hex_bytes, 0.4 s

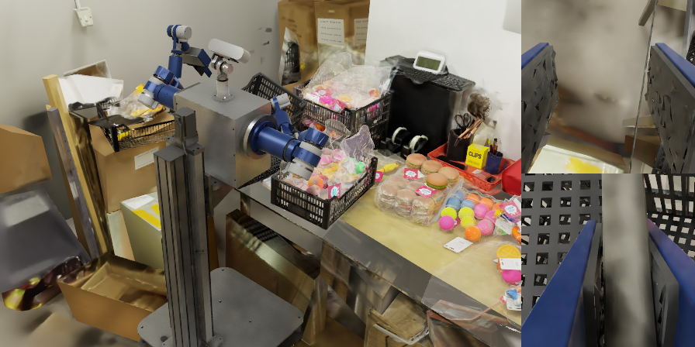R 89 1392 2518, 19 71 68, 78 31 -54, 11. L -255 1229 2761, 39 82 42, 81 -9 -58, 37. Base. Camera 1595, 0 54 84, 100 0 0

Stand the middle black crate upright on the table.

8C37BF7227EB7F17EFFFF8008008008008008008E3800800800
